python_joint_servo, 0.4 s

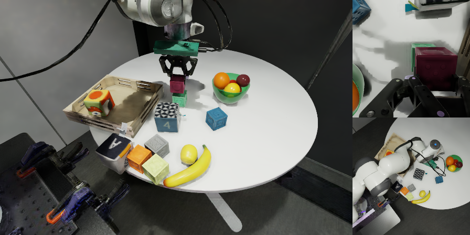R joints -2 40 -2 -95 2 134 -31, 679 -44 110, -1 2 -100, -45 89 2, 48. Camera 207 -415 478, 56 46 -69, 61 -79 -3
arm.servo_j([-0.042, 0.691, -0.032, -1.663, 0.037, 2.341, -0.549])
arm.gripper.move(0.048)

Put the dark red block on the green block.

arm.servo_j([-0.036, 0.738, -0.037, -1.639, 0.031, 2.379, -0.539])
arm.gripper.move(0.008)
